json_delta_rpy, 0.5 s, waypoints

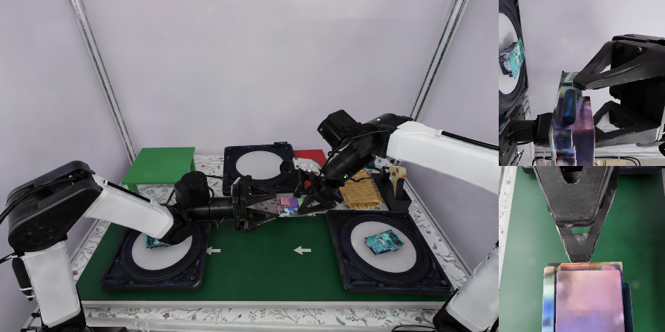R 238 -108 225, -4 63 -77, 100 4 -1, 49. L 230 -35 219, 6 -100 2, -1 2 100, 68. Camera -200 -4 667, 80 3 -60, 2 -100 -2

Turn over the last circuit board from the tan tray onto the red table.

{"right": {"position": {"x": 0.0, "y": 0.0, "z": -0.1}, "rotation": {"roll": 0.0, "pitch": -0.1, "yaw": 0.1}, "grip": 0.48}, "left": {"position": {"x": 4.5, "y": -20.9, "z": -8.1}, "rotation": {"roll": 1.6, "pitch": 1.5, "yaw": 0.0}, "grip": 0.78}}
